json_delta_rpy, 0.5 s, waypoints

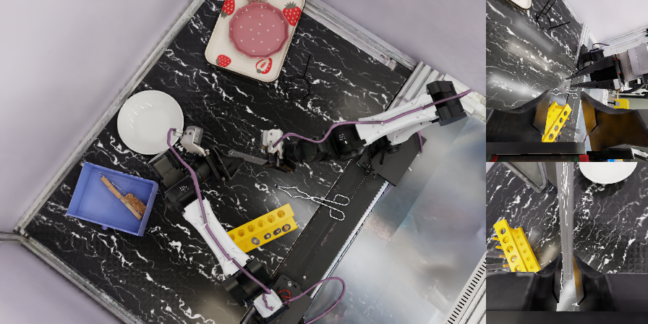R 257 -14 195, 71 50 -50, 52 -85 -11, 17. L 329 42 253, -13 -91 -39, -64 -22 73, 52. Camera 162 221 1494, 11 -15 -98, -82 -58 0

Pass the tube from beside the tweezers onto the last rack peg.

{"right": {"position": {"x": -2.5, "y": -2.5, "z": 5.3}, "rotation": {"roll": 1.1, "pitch": -2.1, "yaw": 2.5}, "grip": 0.03}, "left": {"position": {"x": -5.4, "y": -31.4, "z": -9.4}, "rotation": {"roll": 0.1, "pitch": 1.2, "yaw": 0.6}}}
